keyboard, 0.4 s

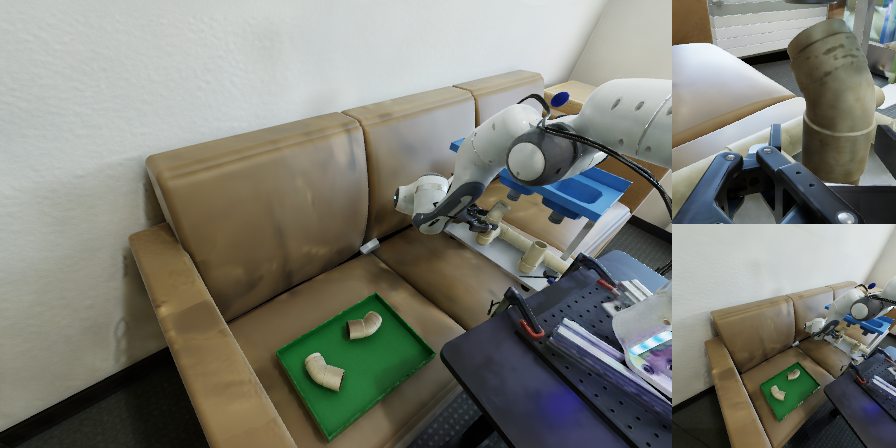R 574 671 834, 98 19 -1, -1 -2 -100, 71. Camera 820, 5 66 75, 100 -7 0

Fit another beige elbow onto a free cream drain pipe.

> x1
